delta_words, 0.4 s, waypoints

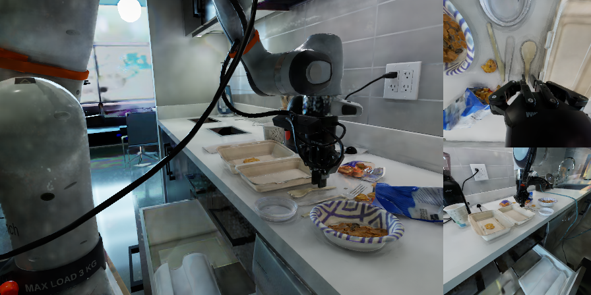R 238 263 670, 2 100 1, -38 0 93, 17. Camera 292, -1 24 97, 100 4 0

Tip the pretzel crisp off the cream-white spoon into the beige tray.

R left 2 up 89 near 2 tipleft 1 open 44
